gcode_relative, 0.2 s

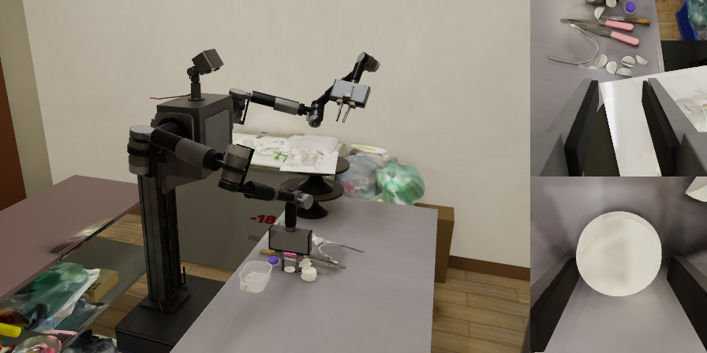R 467 -197 12, 0 0 -100, 100 3 0, 47. L 539 264 488, -16 -57 -80, -99 7 14, 22. Camera 910 -1675 941, -32 88 -34, 94 34 0

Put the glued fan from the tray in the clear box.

T1 G91 G1 X1.3 Y-1.3 Z-1.0 A-0.1 B-0.2 C0.1 S54.6
T2 G91 G1 X0.0 Y0.0 Z0.0 A0.0 B0.0 C0.0 S22.4
